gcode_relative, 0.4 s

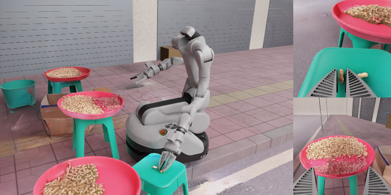R 359 -247 622, 93 3 -35, 4 -100 1, 119. L 450 605 339, 65 45 -61, 57 -82 1, 20. Camera 956 1752 1231, -32 -88 -34, -94 34 0

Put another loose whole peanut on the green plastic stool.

T2 G91 G1 X-0.4 Y1.1 Z16.9 A0.1 B0.4 C0.0 S21.5
